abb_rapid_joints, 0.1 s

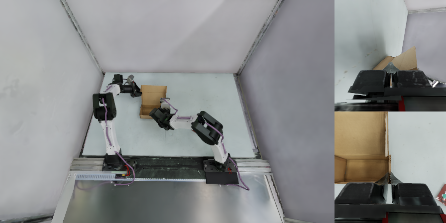R joints 57 118 73 -6 48 41, 346 31 57, 86 -4 -51, -4 -100 1, 8. L joints 5 133 97 -25 61 -27, 486 189 94, 31 -86 -41, 4 -42 91, 0. Camera -179 2 985, 50 2 -87, 1 -100 -1
T_ROB_R: MoveAbsJ [57.3,118.0,73.3,-5.9,48.2,41.5], vmax, fine, tool0;
T_ROB_R: g_MoveTo 7.7;
T_ROB_L: MoveAbsJ [4.5,132.7,97.1,-24.9,61.5,-27.1], vmax, fine, tool0;
T_ROB_L: g_MoveTo 0.0;

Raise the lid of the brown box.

T_ROB_R: MoveAbsJ [57.2,118.1,73.3,-5.9,48.1,41.7], vmax, fine, tool0;
T_ROB_R: g_MoveTo 0.0;
T_ROB_L: MoveAbsJ [1.6,136.2,112.9,-58.4,58.8,-10.3], vmax, fine, tool0;
